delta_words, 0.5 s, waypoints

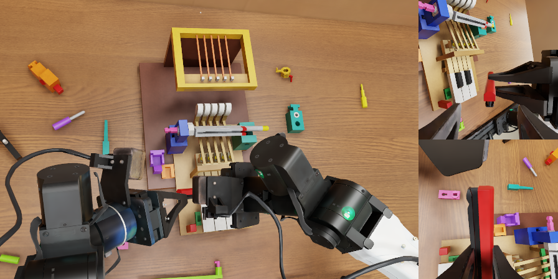R 139 629 93, -62 78 11, -6 -19 98, 17. L 68 587 75, 73 54 42, 64 -76 -12, 49. Camera 860, 22 93 28, 97 -23 0

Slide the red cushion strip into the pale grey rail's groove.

R left 1 near 1 tipaway 0 close 17 L right 31 down 22 away 14 cw 1 tipright 1 open 1
